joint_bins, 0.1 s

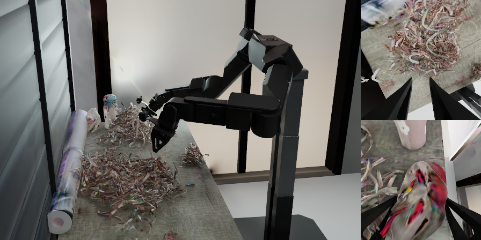R joints -30 33 1 -40 -22 31 34, 542 -493 15, 64 7 -76, 11 -99 -1, 91. L joints 55 -60 -57 87 74 -1 -69, 501 363 227, 34 -16 -93, -39 -92 1, 35. Camera 572 1780 848, -10 -93 -34, -99 11 0

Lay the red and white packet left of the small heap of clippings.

128 128 128 127 128 128 128 129 128 128 128 128 128 128 128 93
